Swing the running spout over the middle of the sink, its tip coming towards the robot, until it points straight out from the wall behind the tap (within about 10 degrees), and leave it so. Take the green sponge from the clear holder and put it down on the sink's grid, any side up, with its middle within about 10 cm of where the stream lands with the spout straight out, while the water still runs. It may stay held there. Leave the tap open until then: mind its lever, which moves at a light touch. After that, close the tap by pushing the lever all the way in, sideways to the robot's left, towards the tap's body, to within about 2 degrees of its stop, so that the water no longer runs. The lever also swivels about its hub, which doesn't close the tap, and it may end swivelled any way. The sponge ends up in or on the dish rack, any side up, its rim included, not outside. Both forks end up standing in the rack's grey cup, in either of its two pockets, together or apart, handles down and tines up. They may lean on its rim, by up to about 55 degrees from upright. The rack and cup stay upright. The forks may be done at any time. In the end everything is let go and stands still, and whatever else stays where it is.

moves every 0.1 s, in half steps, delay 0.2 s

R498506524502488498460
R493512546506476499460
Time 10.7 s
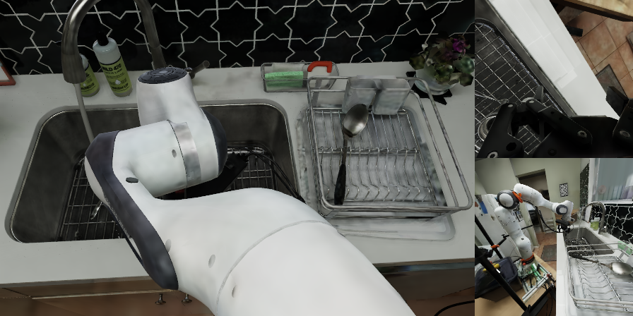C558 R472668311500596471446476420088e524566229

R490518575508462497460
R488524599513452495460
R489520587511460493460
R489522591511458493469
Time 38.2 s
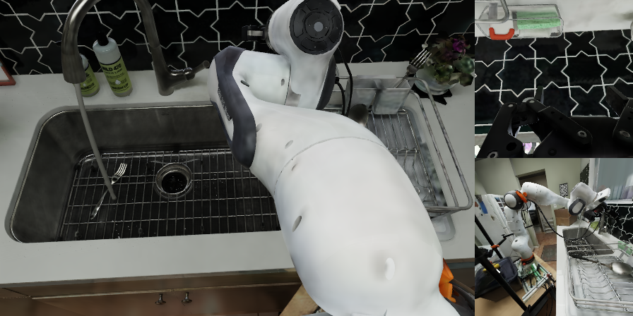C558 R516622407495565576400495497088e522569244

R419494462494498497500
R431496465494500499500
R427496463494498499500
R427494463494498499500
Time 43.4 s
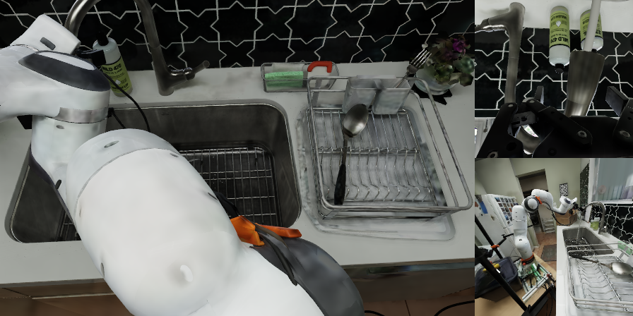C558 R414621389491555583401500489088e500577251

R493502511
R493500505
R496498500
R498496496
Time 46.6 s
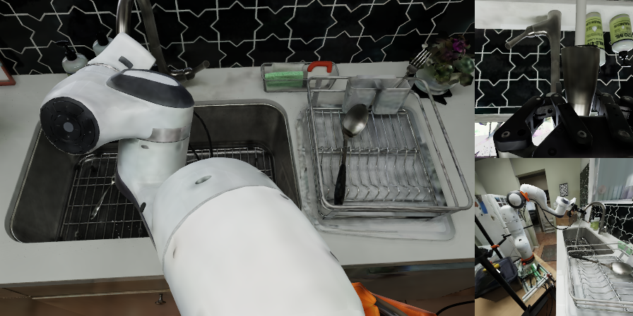C558 R445620381492552585400499491040e516568235

R525504494
R519504494
R515504495498496496500
R511504495498496496500
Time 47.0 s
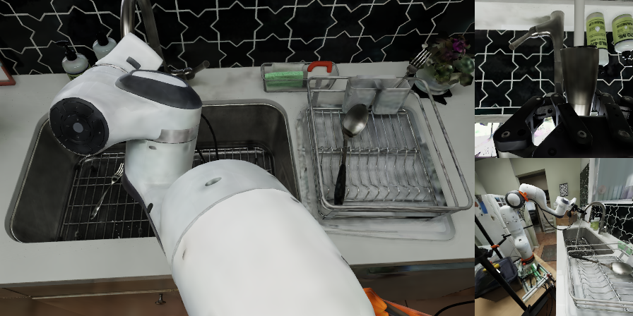C558 R447620381492553585400498491040e517567235

R511504495498496496500
R511504495
R509504495
R507502495
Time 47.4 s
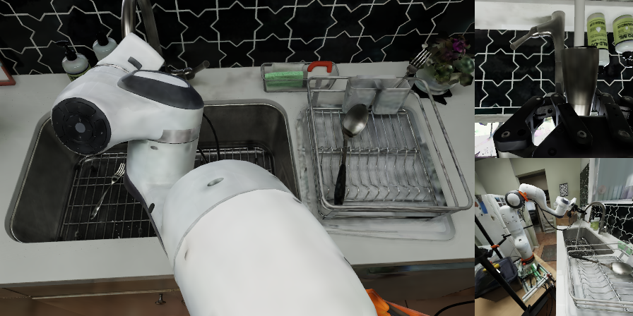C558 R448620381492553585400499491040e517567234

R501502494
R496502496
R494500497
R494498499
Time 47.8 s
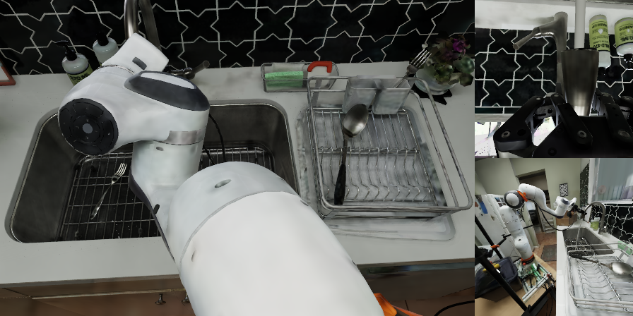C558 R449621381491553584401501490040e518567234

R494498501
R496498502
R498498502
R500498504
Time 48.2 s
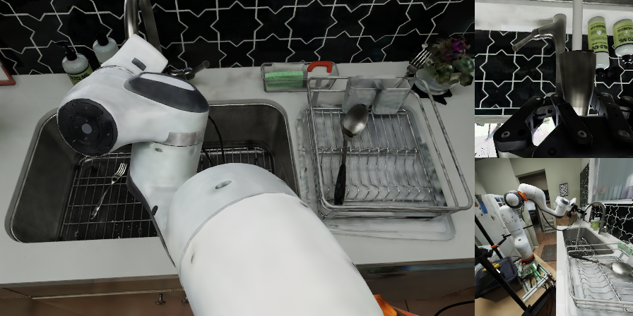C558 R449621380491553584401500489040e518567234

R500498504
R500498504
R503478472500500500520
R504460440500500500520
R492476417492500501517
R484502400484502502508
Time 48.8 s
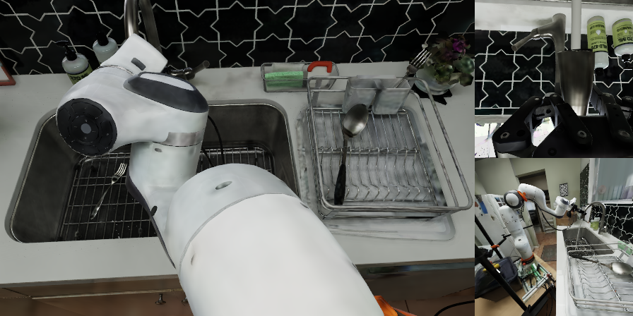C558 R448619379490553584401499489052e519567232

R478528399478502502500
R468556414474502503500
R465572432472502503500
R459582446472502503500
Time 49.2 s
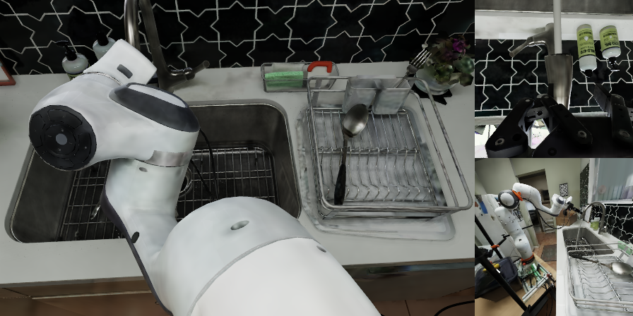C558 R444619366489559580401495489061e521566226

R470566463478502502500
R465568466478502502500
R459572468476502502500
R451580465472502503500
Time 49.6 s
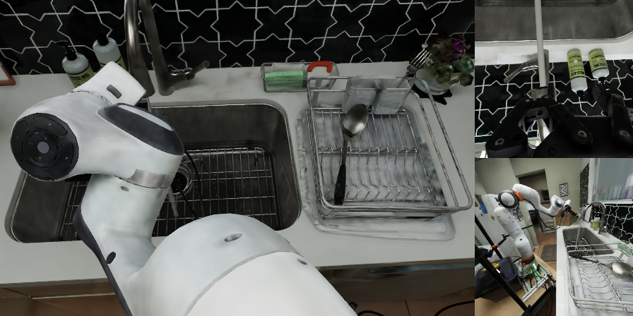C558 R438630359487569571401491491061e521566226

R459566472478500502500
R457568472478500502500
R457570472476502502500
R451578467472502503500
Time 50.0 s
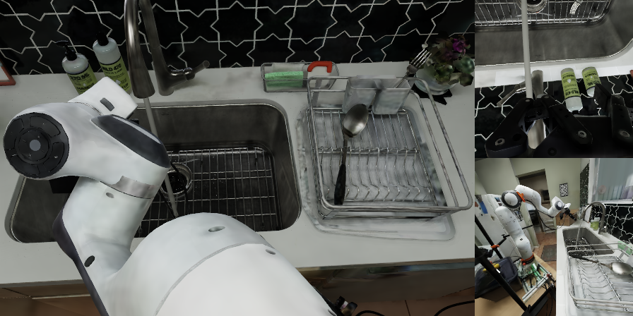C558 R433638354485576563401487492061e518566228

R458562474478502502500
R456564477478502502500
R454568479476502502500
R448576477472502501500
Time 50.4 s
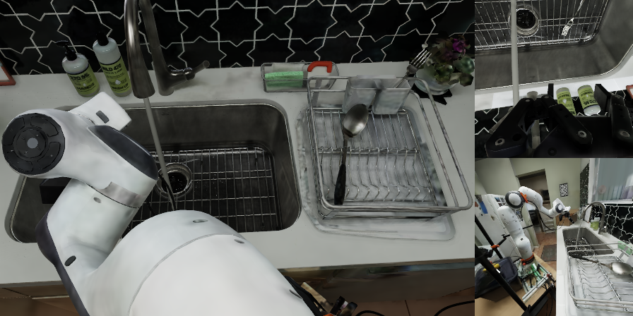C558 R427648349483583554402483494061e515567231

R453562485478502500500
R450566493478502500500
R450572499476504502500
R448582499472506501500
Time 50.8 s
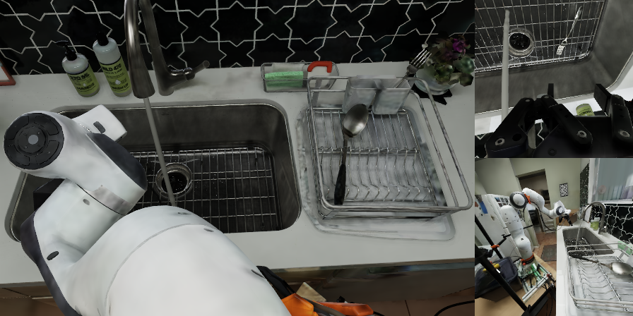C558 R421658345481588543402480497061e510568235

R455568504478504500500
R454572514478506500466
R454576519478506500466
R451586525474508499469
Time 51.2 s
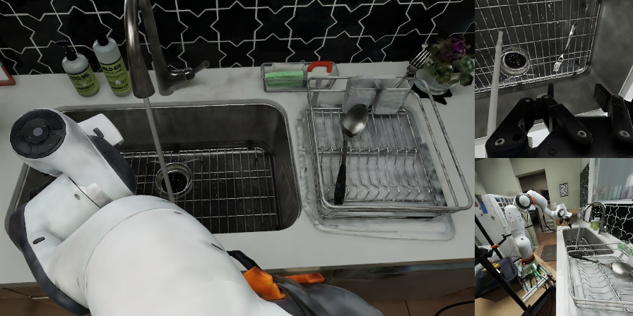C558 R416668344479592533403478502057e504571240

R459572524478506498478
R460574536480508496488
R463576545480510496500
R463582551478510498500
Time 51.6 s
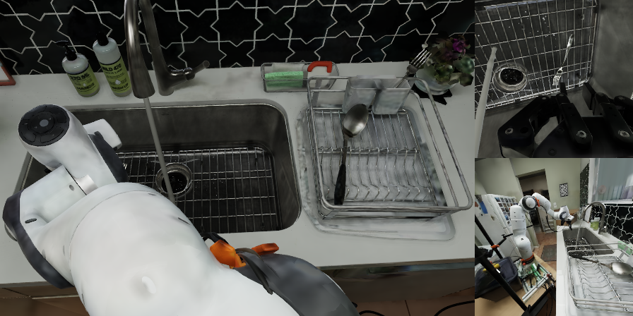C558 R411679345479595524403477508026e497576247

R467568545480508498500
R469570553482508496500
R470572559482510496500
R469576565480512496500
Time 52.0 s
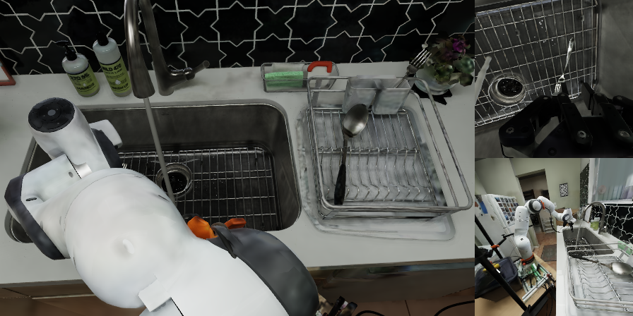C558 R408689351481597516403478514027e491583255

R472564556484510496500
R472568559484510496500
R472568559484510496500
R472566558482510496500
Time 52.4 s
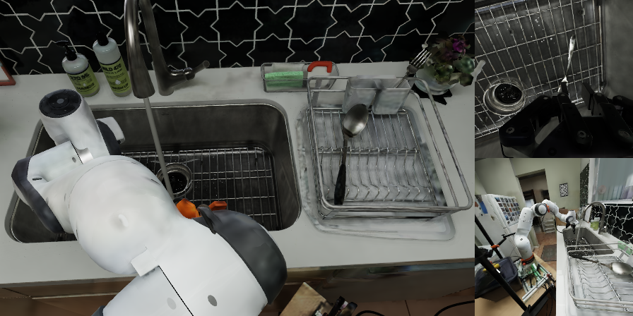C558 R405698358482598509404480520027e486592264

R475562554484510496500
R477548544488508497500
R478542538490508497500
R481534530492508497500
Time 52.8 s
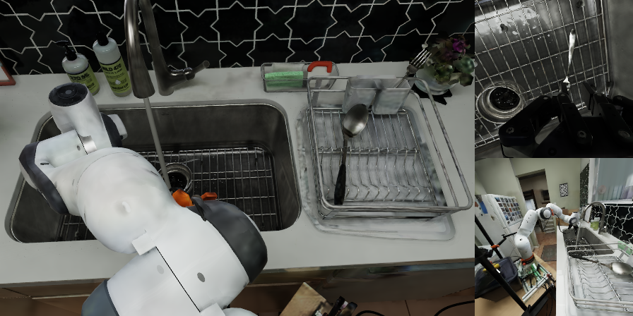C558 R403706364483598503405482525027e482601271

R483530526492508497500
R486528523492508495500
R488528519492508495500
R490526519492508495500
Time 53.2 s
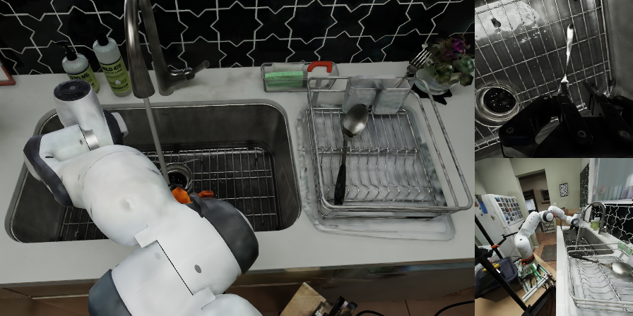C558 R402709368483598501405483526027e481608274

R490526517494508495500
R492526517494510495500
R493522513494508495500
R493518509496508496500
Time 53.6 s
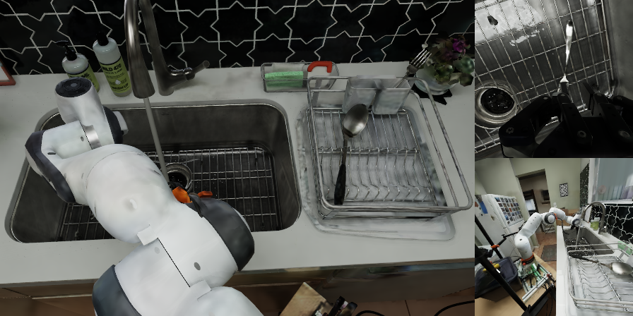C558 R401711370483599499405484528027e480613277

R495514506496508498500
R496510502496508498500
R498510502496506496500
R500508500496506496500
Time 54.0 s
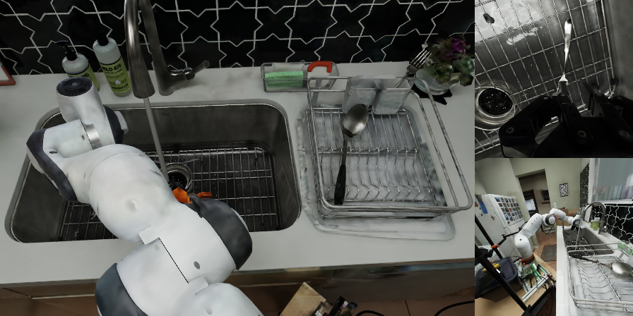C558 R400713371483598498405484528027e479616278

R500510502498504496500
R500508502
R502506502
hold
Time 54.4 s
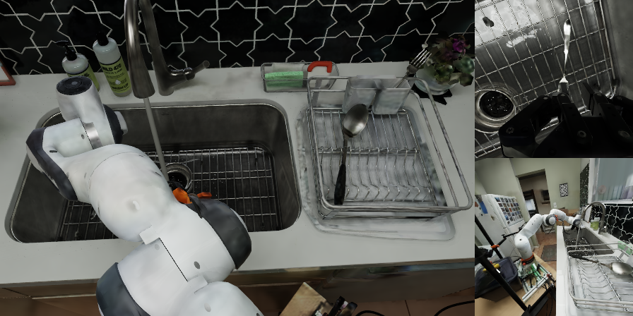C558 R400713371483599497406485531027e479617278

hold
R504498500
R504498500
R504498500
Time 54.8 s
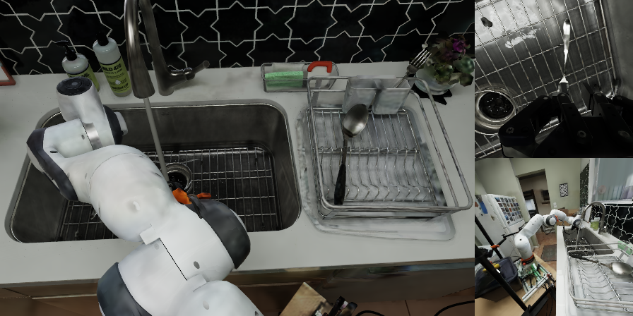C558 R399714371483599497406485531027e479618278

hold
hold
hold
hold
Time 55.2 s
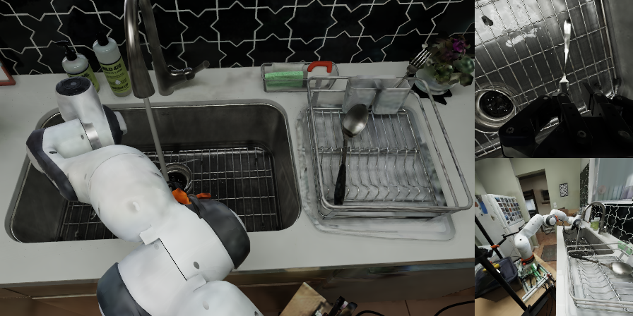C558 R400714371484599497406486531027e479618278

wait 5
R496528498500502502500
R490558497
R488566497502504502500
R484588500502504504500
R480594504503506506500
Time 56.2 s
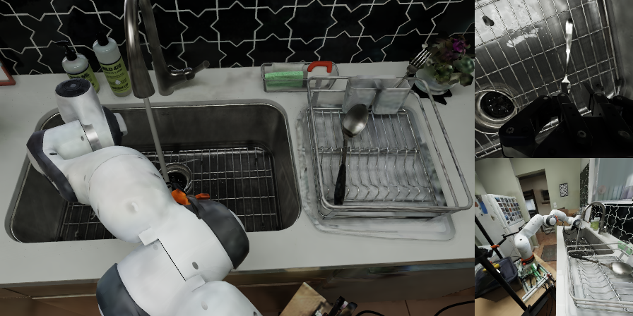C558 R400717370485599497406487531027e478620279

R477592508505506509500
R479568510505504509500
R477558510503504508500
R477546510503504510500
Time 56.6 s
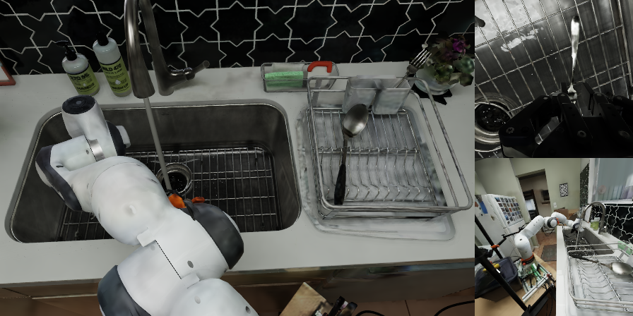C558 R399730369486599498406487532027e476625279

R477542512503504510500
R477540512503504510500
R475536510501504510500
R475530510501504510500
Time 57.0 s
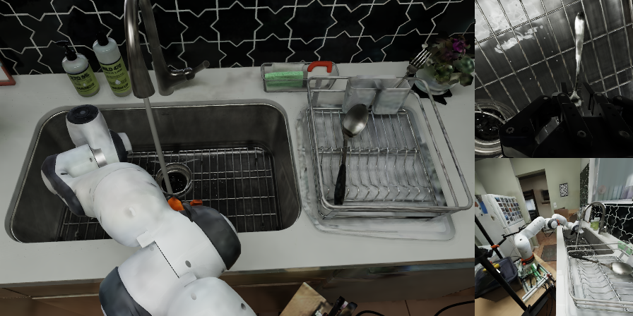C558 R399735369486599498406487533027e475628280

R475526512501504510500
R475526512501504510500
R477528510501504510500
R477530510501502510500
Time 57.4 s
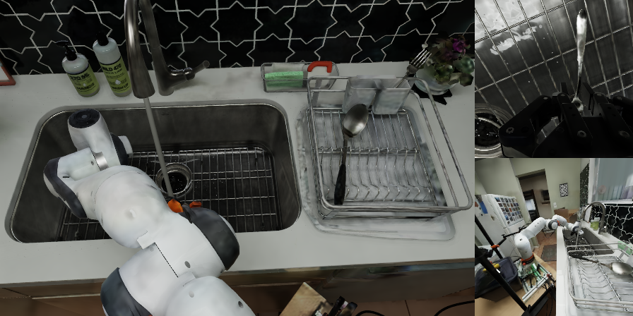C558 R398738369485599498407487533027e475631280

R477526510501502510500
R479520510501502510500
R479514510501502510500
R479510510501504510500
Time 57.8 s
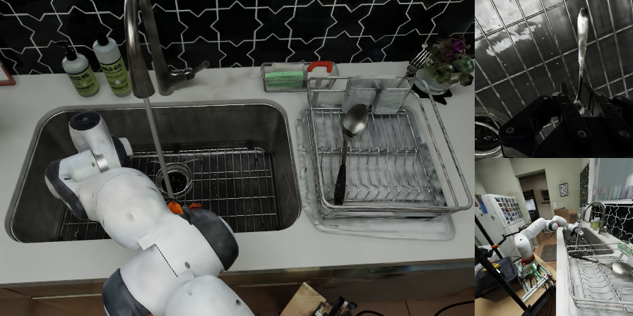C558 R398740369486599498407487533027e475633280

R481508508501504510474
R481510508501504510474
R485510507501502508477
R489508505501500506486
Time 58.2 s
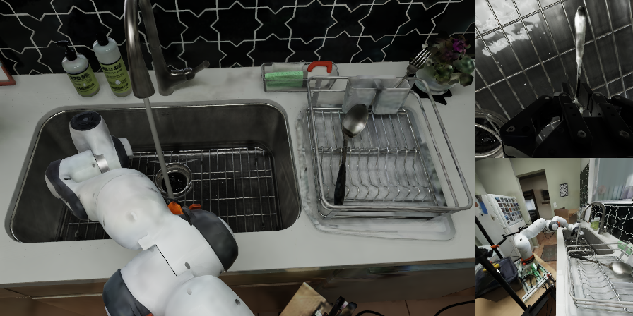C558 R396740370483599499407485534014e475634281

R496506502502498502495
R498506500
R500506498
R500506498
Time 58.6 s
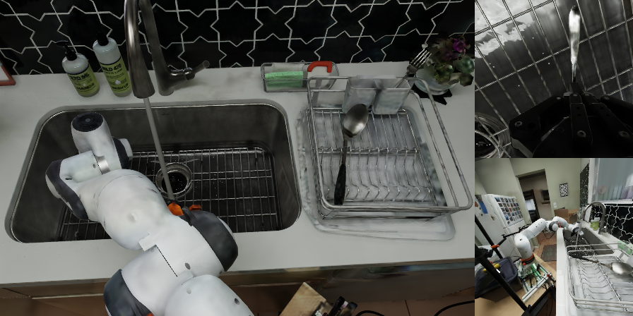C558 R395741371482598500408483535000e475635281

R500506498
R500506498
R500506498
R500506498
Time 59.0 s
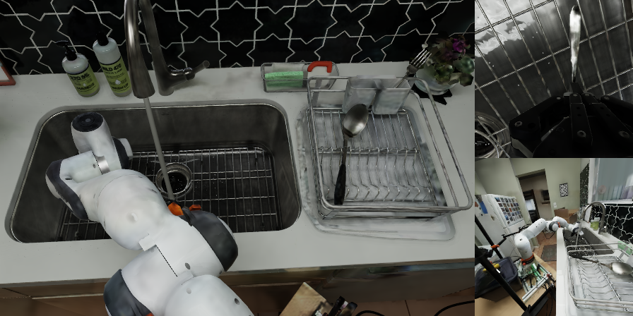C558 R395741371481598500408483534000e475635281

R500506498
R500506498
R500506498
R500506498
R500506498
R500506498
R502506498
R500506498
R500506498
R502506498
R500506498
R500506498
R500506498
R502506498498500500522
R500506498498500500522
R502508498498500500519
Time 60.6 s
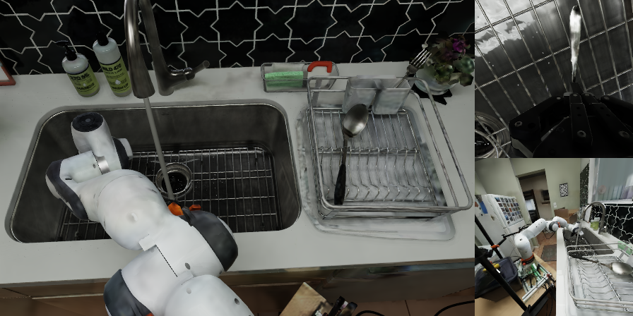C558 R395741371481598500408482534003e474635281

R504506498498500500510
R500500500
R500500500
hold
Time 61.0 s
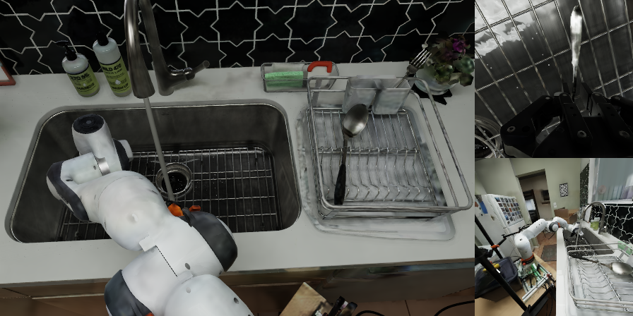C558 R395742370481598499408482534022e474636281

hold
R500500500500500500478
R500500500500500500478
R500500500500500500481
R500500500500500500490
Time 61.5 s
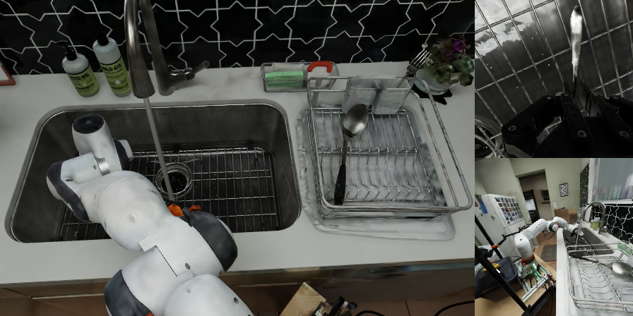C558 R395742370481598499408482534010e474636281

R500500500500500500495
R500500500500500500495
R500500500500500500495
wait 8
R509466507
R519434516
R528386517
R537342514
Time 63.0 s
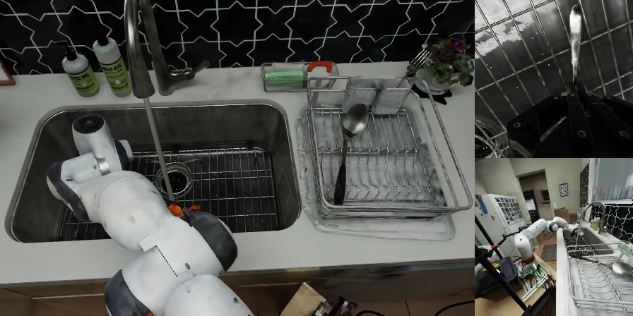C558 R395742371481598500408482534006e475634281

R536358504
R539366488494500495495
R542380478492500495495
R539414476492500495495
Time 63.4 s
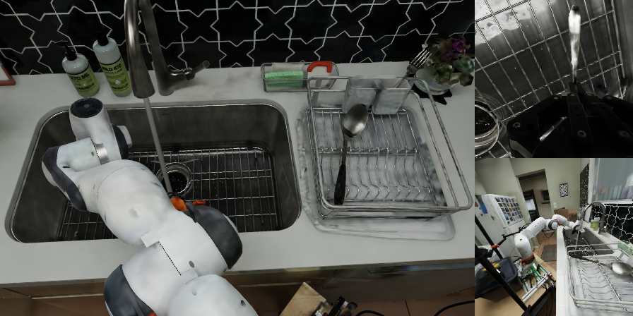C558 R396726376479598502408479533006e477628281

R536440478494500495495
R532460477494500495495
R530470479494500495495
R526472481494500495495
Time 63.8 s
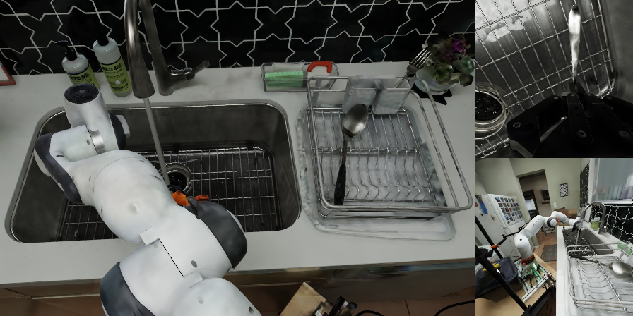C558 R397719375479598502408480533006e478622279

R524468484494500495495
R522468484
R515472487
R509482491
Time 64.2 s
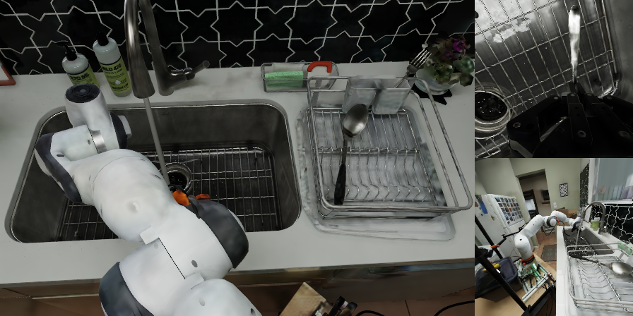C558 R399717374481598500408482534006e478620279

R505494494
R500504498
R498508500
R496508504
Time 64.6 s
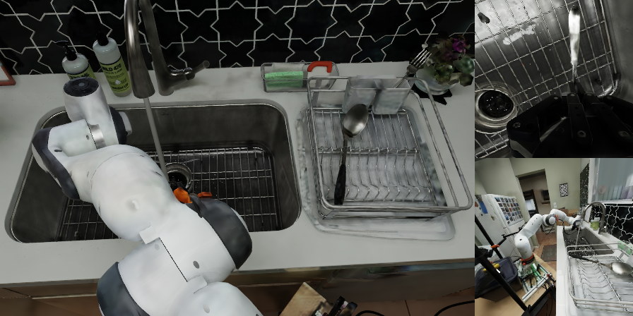C558 R401714372481598499407483534006e479617278

R495504506
R493502507
R493502507
R493502507
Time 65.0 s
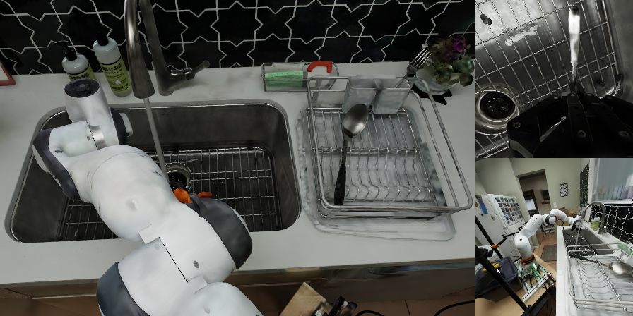C558 R401715372482598498407483534006e479615277

R493502507
R493502507
R506474484510500503495
R518448464516500504495
R537414431522498504495
R559384397526498503495
R560400404518498500495
R579396391518498500495
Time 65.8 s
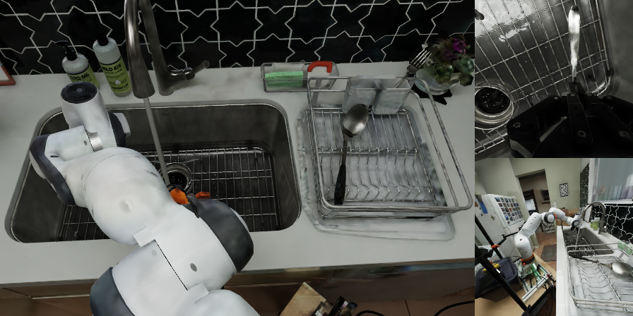C558 R400708371478597509408476531006e481606272

R594398389518496500495
R583428412516496500495
R601424414514492499495
R615418419516490500495
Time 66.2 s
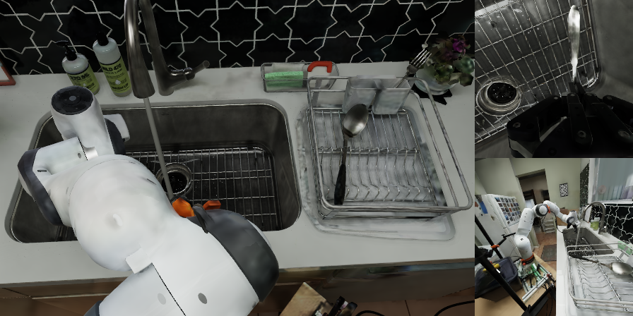C558 R407692361475595517409471529006e488589260

R623424436514488499495
R626432446510486499495
R621442456506486501495
R594460465504488500495
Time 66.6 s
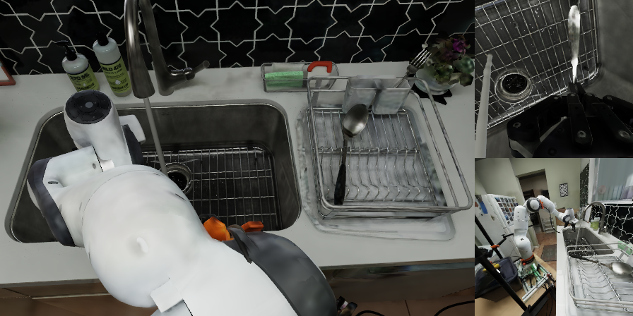C558 R420682355473594521408469524006e497578251

R589470475502488502495
R586476481498488502495
R594478487496486502495
R580480486496488502495
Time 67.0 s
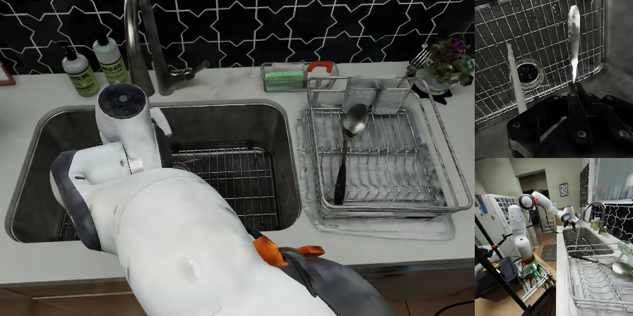C558 R434676355471593522407467519006e506572245

R581476490496486502495
R581474492496486502495
R587470497496484502495
R573474493498488502495
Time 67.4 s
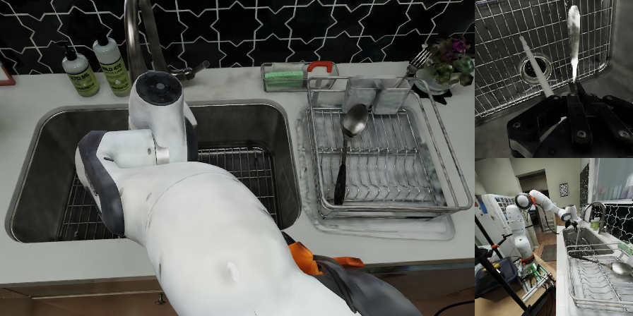C558 R446674357470593519407467514006e510571243

R572470499500488502495
R570466503502486500495
R576464508502486500495
R564466504502488500495
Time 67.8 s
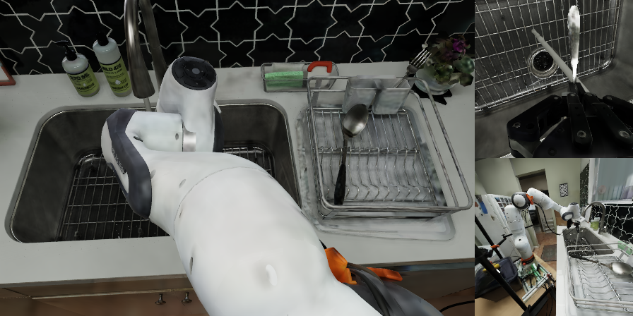C558 R457670361468593519406466510006e514570242

R563462512504488502495
R563458516506486501495
R568454523508486501495
R557460518506488501495
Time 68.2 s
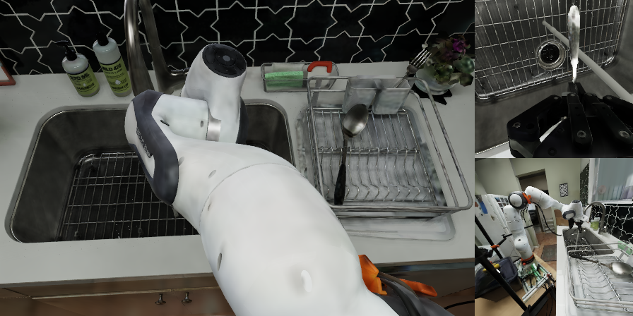C558 R468665365467592520406466504006e516569241

R569446531512486501495
R582434544518482502495
R596420560524480500495
R606412567526480501495
